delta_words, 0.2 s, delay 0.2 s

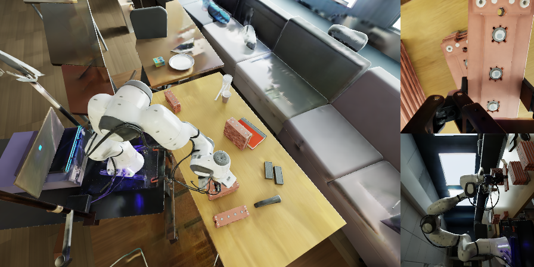R 100 1024 305, 2 100 -2, -3 2 100, 61. Camera 1173, 1 84 54, 100 -1 0

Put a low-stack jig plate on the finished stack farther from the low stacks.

R right 42 up 1 near 70 tipaway 1 ccw 10 tipleft 1 close 41
